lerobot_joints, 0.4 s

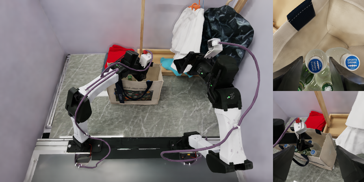R joints 6 58 88 -39 -14 17, 278 -215 451, 92 37 -14, 32 -89 -32, 87. L joints -39 108 99 -29 12 9, 384 -42 214, 46 -65 -60, -81 -59 1, 53. Camera -176 10 961, 51 -1 -86, -1 -100 1
{"right_j1.pos": 6.3, "right_j2.pos": 58.2, "right_j3.pos": 88.4, "right_j4.pos": -38.8, "right_j5.pos": -14.2, "right_j6.pos": 16.7, "right_grip.pos": 100, "left_j1.pos": -39.2, "left_j2.pos": 108.0, "left_j3.pos": 98.6, "left_j4.pos": -29.2, "left_j5.pos": 12.3, "left_j6.pos": 8.9, "left_grip.pos": 61}

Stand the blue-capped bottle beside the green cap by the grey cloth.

{"right_j1.pos": 6.3, "right_j2.pos": 58.2, "right_j3.pos": 88.4, "right_j4.pos": -38.8, "right_j5.pos": -14.2, "right_j6.pos": 16.7, "right_grip.pos": 100, "left_j1.pos": -38.8, "left_j2.pos": 105.8, "left_j3.pos": 89.4, "left_j4.pos": -21.0, "left_j5.pos": 12.1, "left_j6.pos": 9.0, "left_grip.pos": 51}
